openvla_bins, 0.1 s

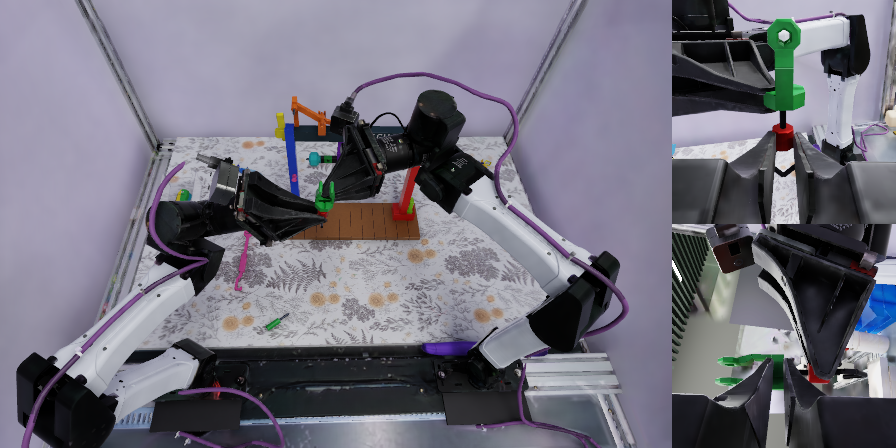R -15 -50 560, -94 25 -24, -10 46 88, 10. L -30 -18 576, 94 -15 -30, -1 89 -46, 14. Camera 899, 2 -57 -82

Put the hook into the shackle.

128 128 128 128 128 128 0 128 128 128 128 128 128 0
